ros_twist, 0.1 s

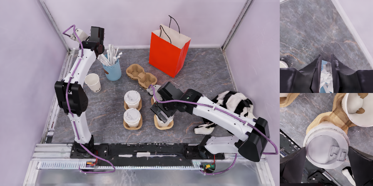R 169 -93 152, 29 36 -89, 77 -64 0, 77. L 519 305 230, 62 55 -56, 78 -54 33, 17. Camera -172 4 953, 49 3 -87, 1 -100 -3

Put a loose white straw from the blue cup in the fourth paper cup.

right_twist: {linear: {x: 0.000, y: 0.000, z: 0.000}, angular: {x: 0.00, y: 0.00, z: 0.00}}
right_gripper: {position: 0.074}
left_twist: {linear: {x: 0.000, y: 0.000, z: 0.000}, angular: {x: 0.00, y: 0.00, z: 0.00}}
left_gripper: {position: 0.016}
